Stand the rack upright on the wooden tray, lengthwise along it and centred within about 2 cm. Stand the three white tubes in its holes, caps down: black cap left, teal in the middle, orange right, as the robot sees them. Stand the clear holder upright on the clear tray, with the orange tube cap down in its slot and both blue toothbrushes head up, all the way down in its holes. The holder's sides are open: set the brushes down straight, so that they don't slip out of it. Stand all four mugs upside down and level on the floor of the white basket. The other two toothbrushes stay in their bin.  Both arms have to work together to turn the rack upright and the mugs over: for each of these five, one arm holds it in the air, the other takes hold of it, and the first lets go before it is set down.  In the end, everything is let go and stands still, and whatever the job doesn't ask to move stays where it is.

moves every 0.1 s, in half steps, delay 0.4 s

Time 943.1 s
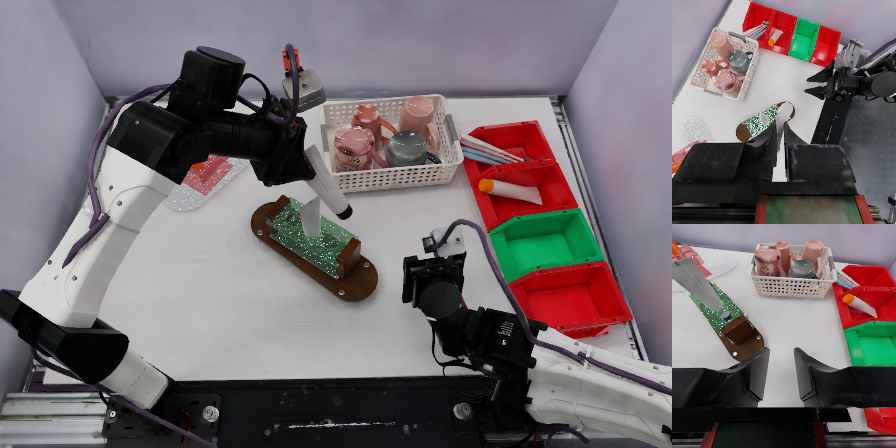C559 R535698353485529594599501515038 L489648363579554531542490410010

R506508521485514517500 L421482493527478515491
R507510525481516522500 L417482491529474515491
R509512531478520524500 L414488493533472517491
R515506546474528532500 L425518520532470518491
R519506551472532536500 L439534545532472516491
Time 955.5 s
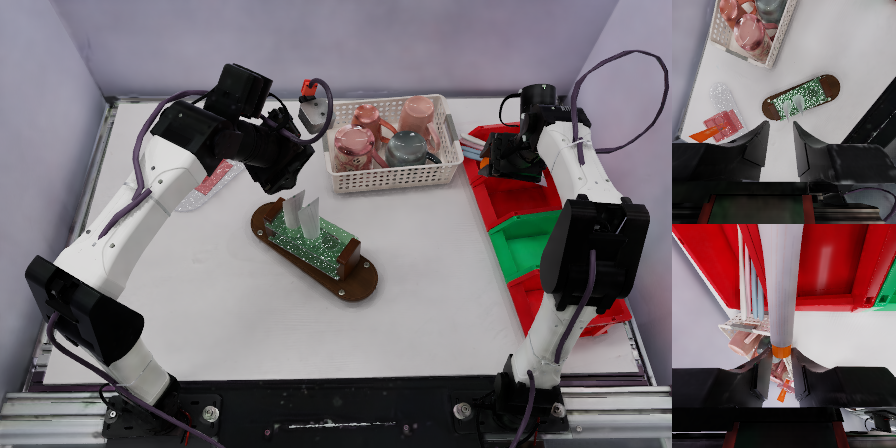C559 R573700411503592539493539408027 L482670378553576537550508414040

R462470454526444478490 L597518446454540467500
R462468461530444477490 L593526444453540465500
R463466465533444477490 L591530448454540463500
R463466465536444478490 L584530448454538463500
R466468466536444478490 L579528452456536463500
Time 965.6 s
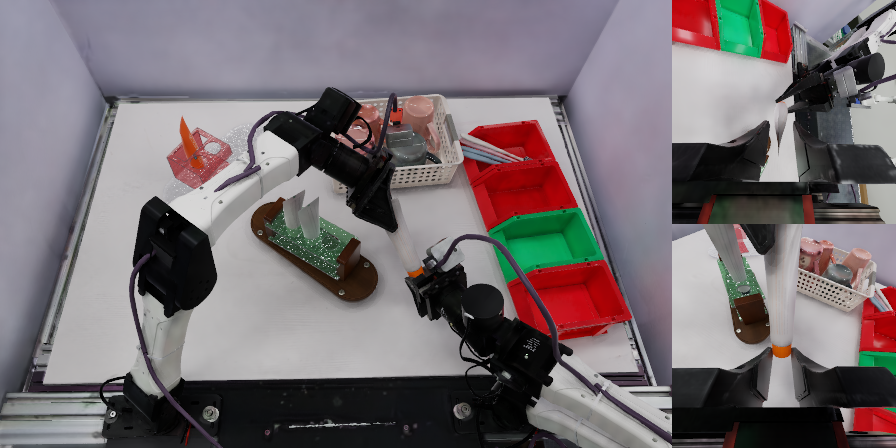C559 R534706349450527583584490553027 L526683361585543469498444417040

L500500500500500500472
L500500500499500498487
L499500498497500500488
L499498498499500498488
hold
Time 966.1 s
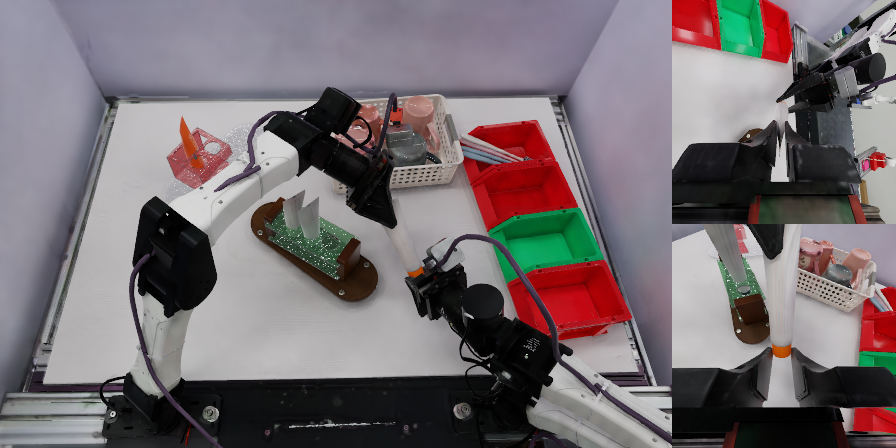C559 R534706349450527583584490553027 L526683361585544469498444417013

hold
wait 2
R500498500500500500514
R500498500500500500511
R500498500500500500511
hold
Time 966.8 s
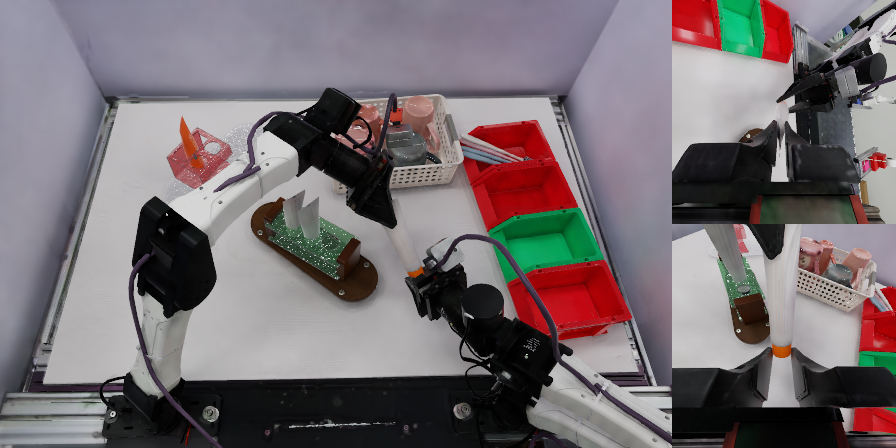C559 R534706349451527583584490553027 L526684361585544469499445417013

L502496499
L502496499
L502496499
L502496499
L502496499
L502496499
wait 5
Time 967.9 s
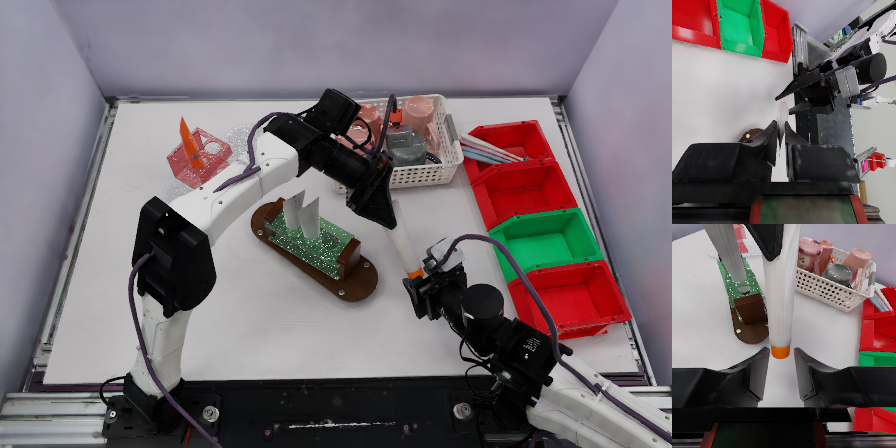C559 R534706349451527583584490553038 L526684361585543469499444417013

hold
R504500492
R509496485
R520490467
R528490451
R529494450492502496500 L500498503
R532506460487506493500
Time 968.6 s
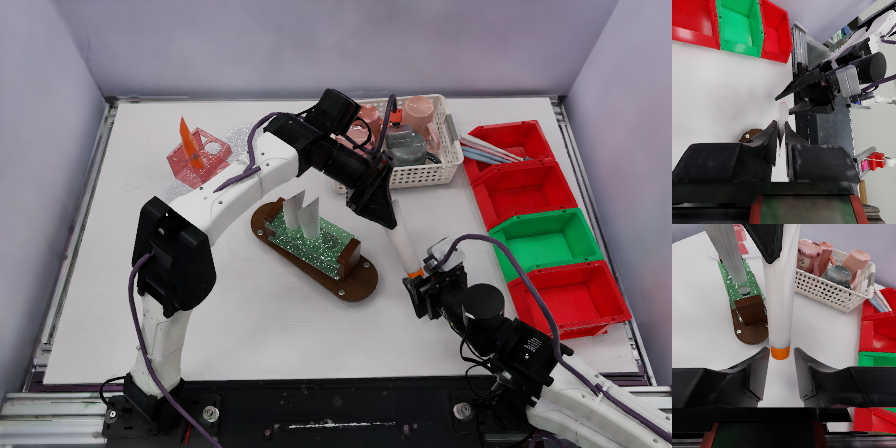C559 R535704349451526583584491553038 L526684361585543469498444417013

R529508485475516494500
R525500503470522500500
R515484519463528508500 L494492495504498502490
R509480531458532515500 L488486491508496504490
R500482536456532519500 L469474479519488508490
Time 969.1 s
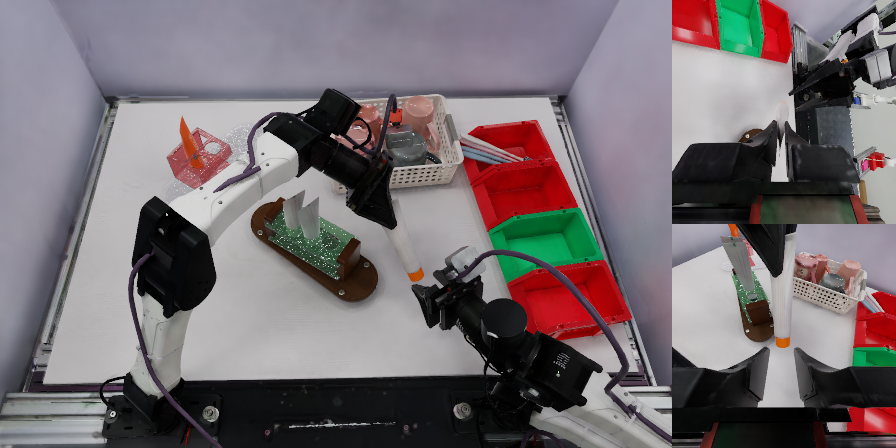C559 R538698342450523583585494553038 L526684361585543469498444417013

R492482536457530523500 L448470469527478515490
R488486534460528526500 L431478462533470520490
R487486535461528525500 L429480466539464521490
R490498523469522519500 L446498486532468518490
R489498529470522520500 L444514495530464520490
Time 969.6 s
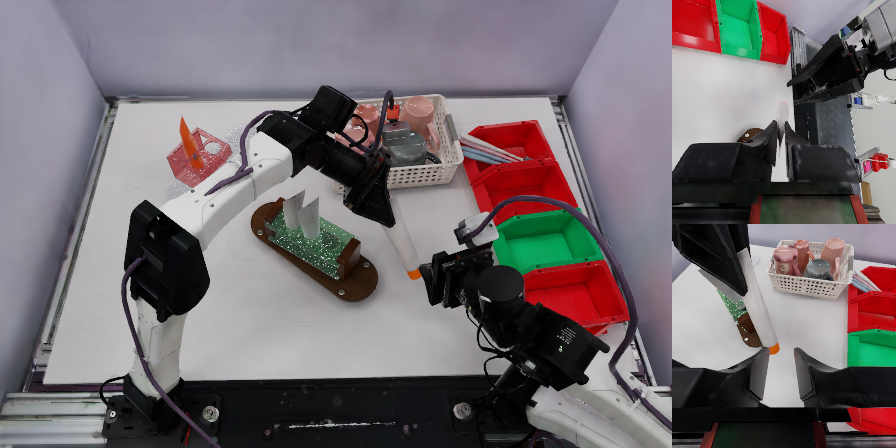C559 R540689349465536587594512533038 L522679358585545473500448415013

R493500533469524522500 L440526504530460520490
R495500526473520518500 L449540509523464520490
R495500539472524519500 L452526517528460516490
R493506540470526523500 L460512530534456514490
R497502555468532527500 L463514544535450513490
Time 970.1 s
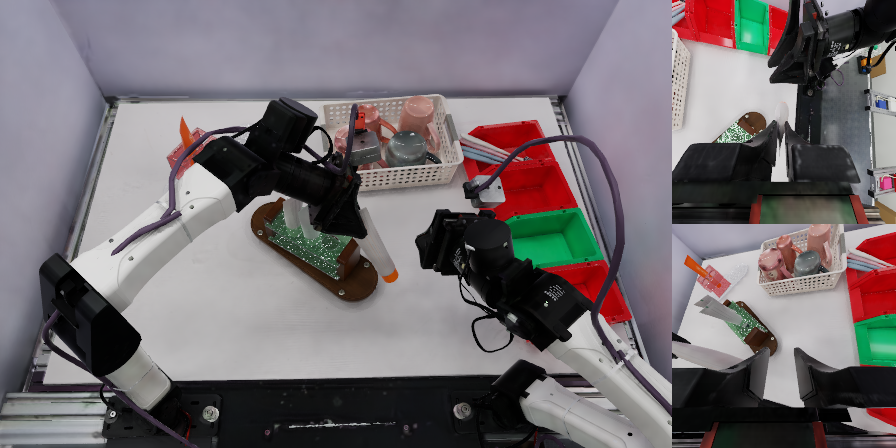C559 R538683357474545585595529513038 L510671348585552496516467407013

R500502566468536530500 L466506551536444510490
R503512566466536528500 L469492564539440505490
R503516566466536528500 L468488567538438501490
R508514567469538532500 L468494570534440502490
R510518568469538532500 L468498573530442502490
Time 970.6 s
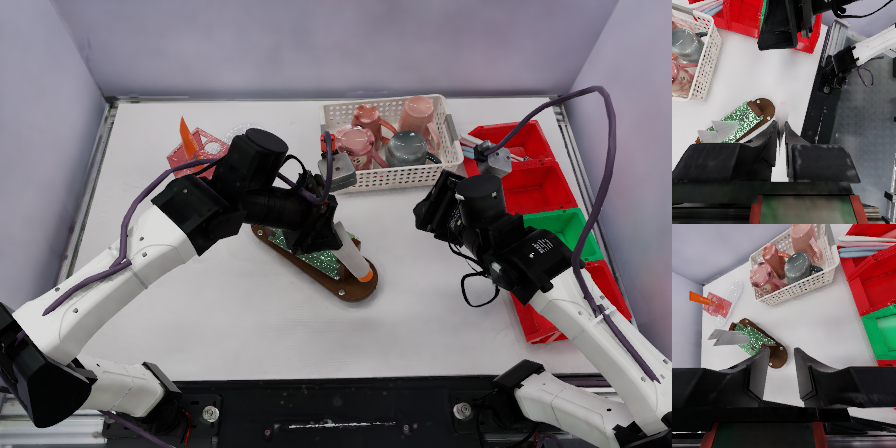C559 R538679368483553583591541492038 L502670345582555517532482407013

R517528568469538532500 L473522576519448508490
R518532569469538532500 L480548579511456514490
R512530541477526523500 L487550565507466515490
R513530540477528523500 L490564563502472519490
R519532541477528523500 L490576563497476522490
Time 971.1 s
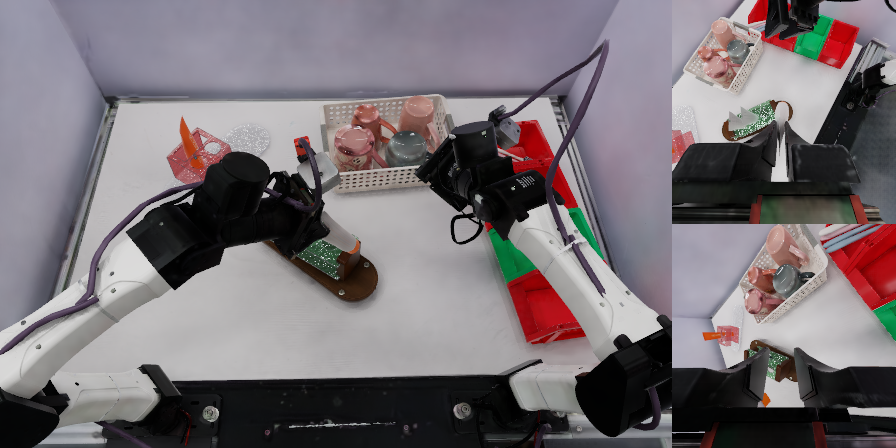C559 R540678385494563577576553463038 L497667350574548547555498416013

R515526536479524519500 L491570557497478520490
R526538543477528520500 L492566552497480520490
R529546544476530521500 L487558548501480517490
R522538536479524519500 L486548544502482516490
R525544539479526521500 L486542541503484513490
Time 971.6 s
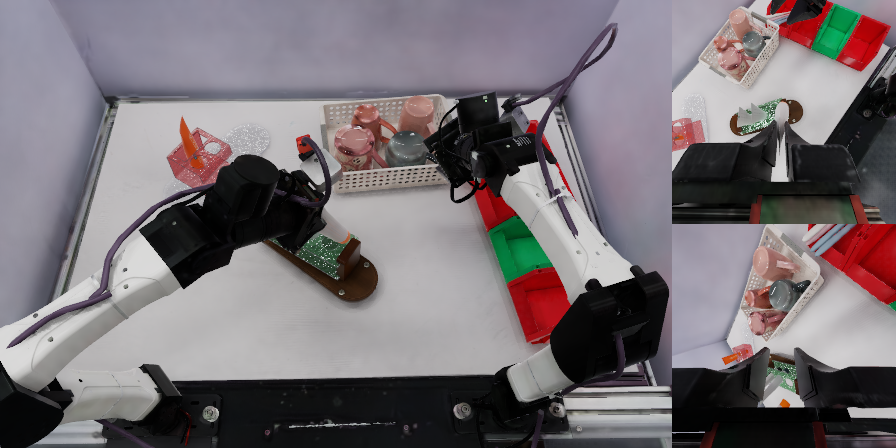C559 R545680401500571571556559441038 L496673356565553554563501422013

R534548537477530523500 L488538540503484513490
R527542532480526520500 L488536537504484512490
R534548537479528521500 L490536536504486512490
R537556535477530523500 L490534536504486512490
R533548530480526520500 L490532533503488510490
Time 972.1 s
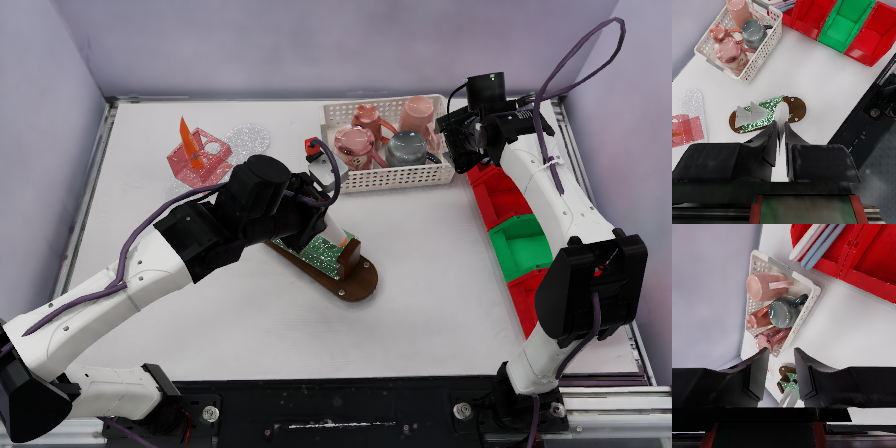C559 R551684412504576565537559428038 L495676357563556554564502424013

R536556530480528520500 L490518526503490508490
R542560528479530521500 L492502516505494504490
R538552526480528520500 L498492507506496501490
R542560525479528521500 L501492502
R542562518479528521500 L502496499
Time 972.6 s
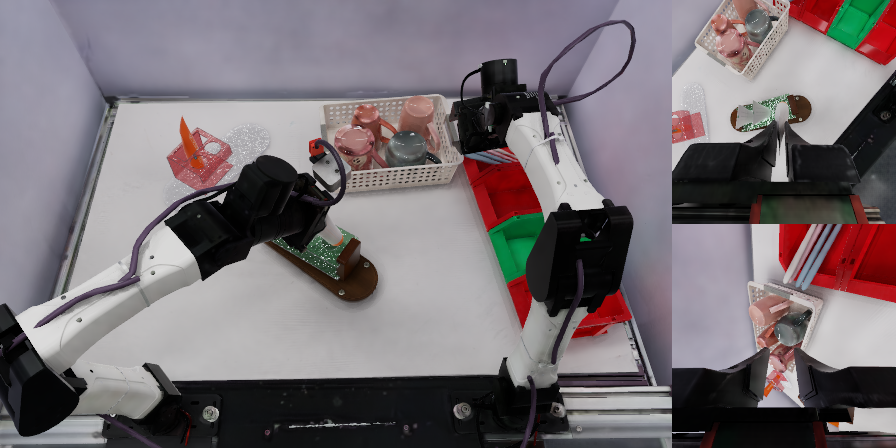C559 R560690422507581558516557419038 L494681361557559557568505427013

R538558516480526520500 L502498496
R524550505482518516500 L502498493
R516548498483514513500 L502498493
R510546493483510511500 L501498494
R508546494483508511500 L500498497
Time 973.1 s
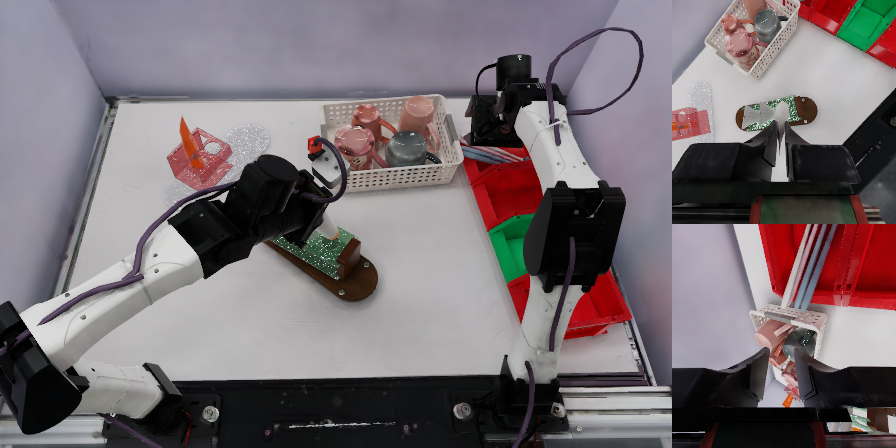C559 R570697432509585552493553416038 L493681363555558560570507429013

R505548491483508511500
R506546488482506509500
R505542486483506508500
R503540485485504507500
R499542483485502507500
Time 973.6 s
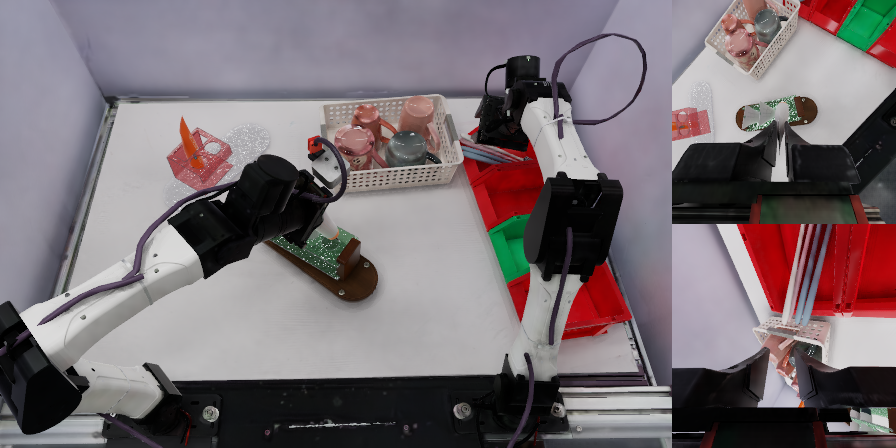C559 R574701435509587549484550415038 L493681363555558560570507429013

R498544481484500505500
R495542481484500505500
R495538481485500504500
R495530481486498505500
R495526481488498504500
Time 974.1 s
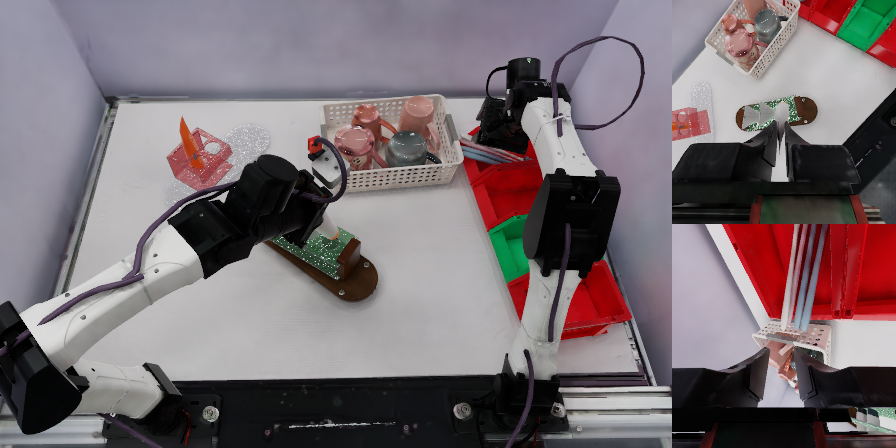C559 R575704435509588547480547414038 L493681363555558560570507429013

R494526479488498504500
R495526481488498504500
R495524481488498504500
R495524484490498503500
R496516488493500500500
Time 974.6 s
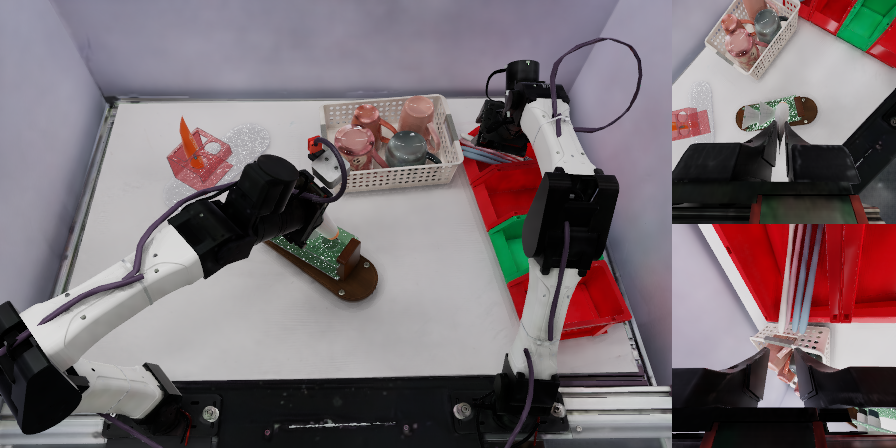C559 R576706435508589545479546414038 L493681363555558560570507429013

R498508494
R499504496
R502504499
R502502499
hold
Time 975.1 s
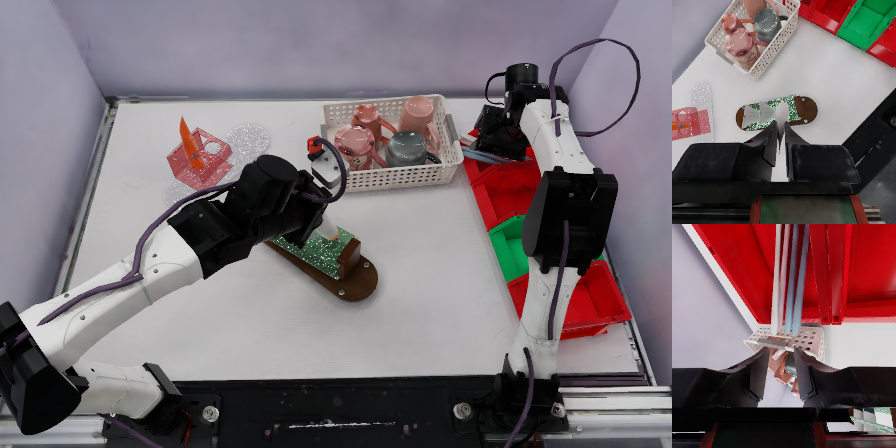C559 R575708433507591541479542412038 L493681363555558560570507429013

hold
hold
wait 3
R501498502502500499483 L500500500
R501500502502500499483 L502502499
R500500500500500500488 L502506496
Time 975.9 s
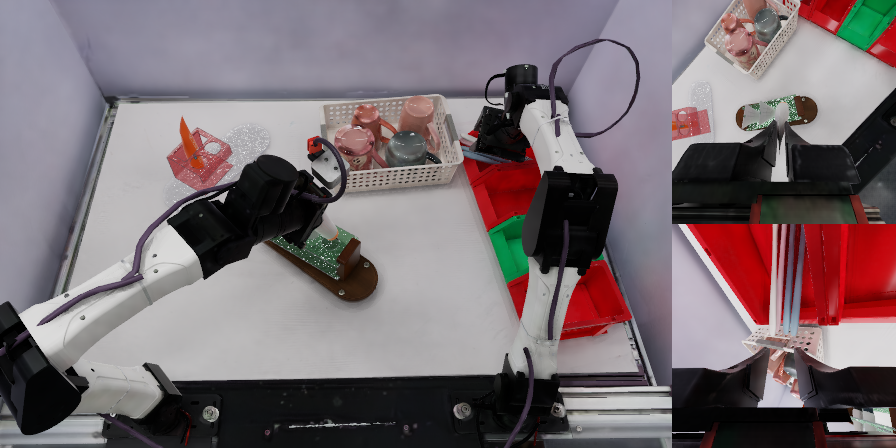C559 R575709433507591541479541411038 L493681363555558560570507429013

R500500503 L502510493
R498504504 L501518492500502500490
R495510504499498498500 L501526489
R494518505497498500500 L500534490
R493526508496498501500 L501536492
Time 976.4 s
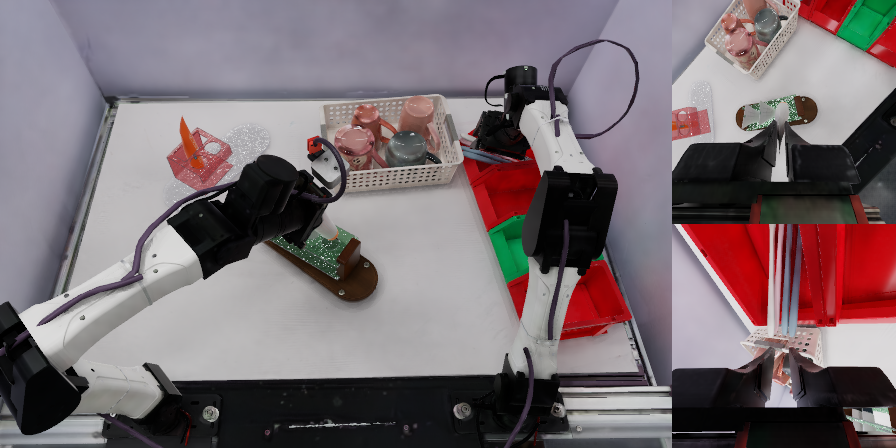C559 R575710433507591540479540411021 L493681363555558560570507429013

R492536506494498499500 L502532493
R492538506493498500500 L501530494
R491534505494498499500 L503526498500500500490
R491534505494498499500 L504526499498500501490
R491532505494498499500 L508530507492500506490
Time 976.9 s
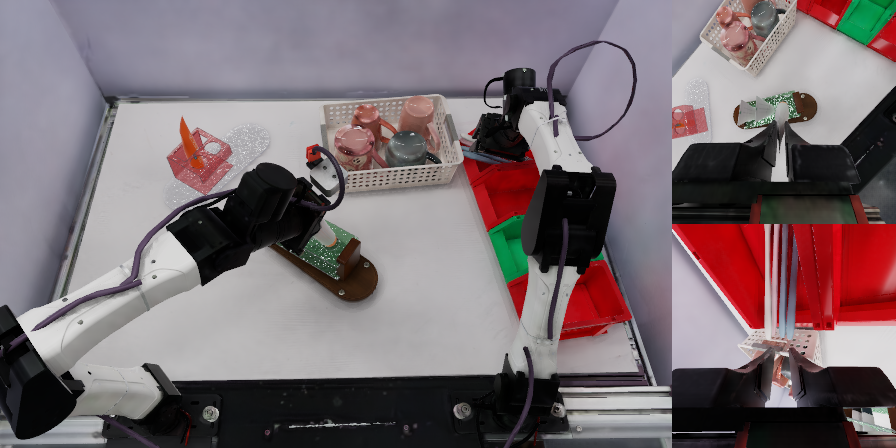C559 R575713432507593537479538410021 L492684361555559559569507428013

R490532503494498499500 L511534511486500511490
R490526503 L520538523478500517490
R488520501497498500500 L525540529469500522490
R488514501 L522542529467500523490
R487514500 L513544523467500520490
